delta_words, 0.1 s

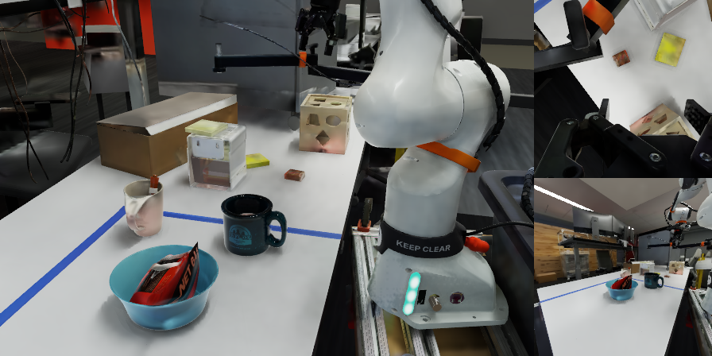R 122 233 1330, -19 97 -15, -64 0 77, 88. Camera 551, 0 40 92, 100 0 0

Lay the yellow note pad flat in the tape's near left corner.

R left 50 down 90 away 39 tipnear 2 cw 6 tipleft 7 close 1
